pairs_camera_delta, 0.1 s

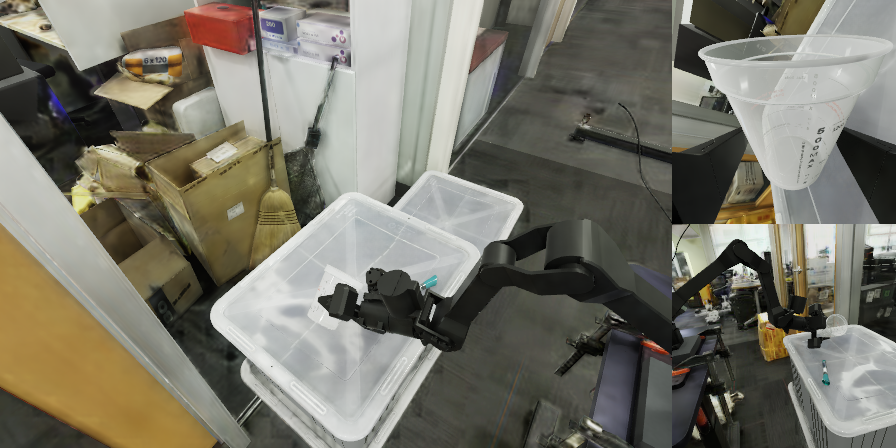R -4 169 741, -79 -2 61, 55 39 73, 77. Camera 729, -5 -71 -70

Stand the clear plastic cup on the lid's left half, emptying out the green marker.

position x=-23 y=+5 z=+8 rotation rx=+24.0 ry=-0.5 rz=-13.1 grip=-2
